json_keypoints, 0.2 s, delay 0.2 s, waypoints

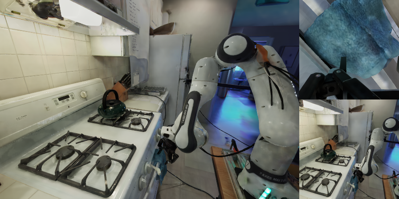R 443 -48 -128, 35 2 -94, -78 57 -27, 68. Camera 358 522 451, 29 -90 -33, -95 -32 4
{"arm": {"points": [400.9, -51.3, -15.3, 476.7, -73.2, -115.8, 408.5, -23.5, -139.7]}}

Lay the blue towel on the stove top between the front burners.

{"arm": {"points": [410.3, -81.5, -17.6, 492.8, -89.3, -115.0, 412.0, -70.3, -144.9]}}
